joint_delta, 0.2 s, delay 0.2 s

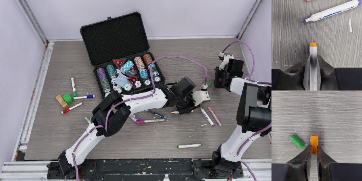R joints -13 102 54 1 -8 -8, 415 -376 35, 68 0 -73, -2 -100 -2, 11. L joints -60 137 108 -20 15 18, 265 -218 34, 8 -68 -73, -99 -12 0, 12. Camera -159 8 951, 50 2 -86, -1 -100 -3

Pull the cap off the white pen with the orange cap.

R498520487552488480489 L495519503534515510488
